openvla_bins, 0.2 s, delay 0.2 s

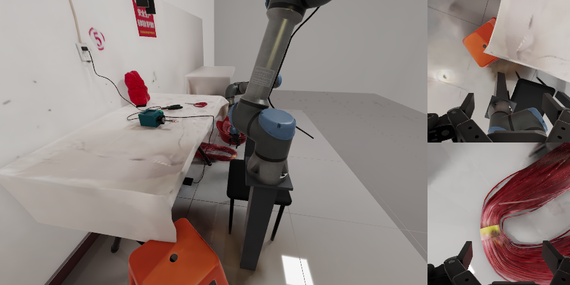R 220 55 1896, -24 95 22, -73 -33 61, 87. L -141 -280 355, 1 86 52, -15 -51 85, 87. Camera 1159, 0 -86 -52

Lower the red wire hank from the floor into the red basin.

128 127 128 128 128 128 255 128 128 128 128 128 128 252
